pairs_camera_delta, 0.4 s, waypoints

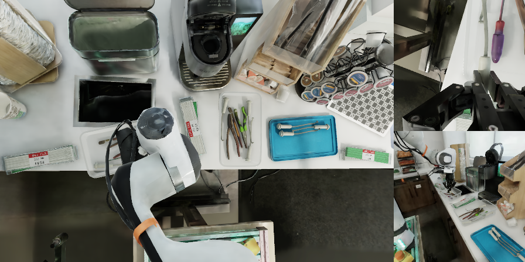R -118 72 776, -11 26 96, -28 -93 22, 15. Camera 891, 16 -6 -98

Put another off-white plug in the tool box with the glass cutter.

position x=-30 y=+1 z=+31 rotation rx=-2.4 ry=+0.8 rz=+1.3 grip=-14
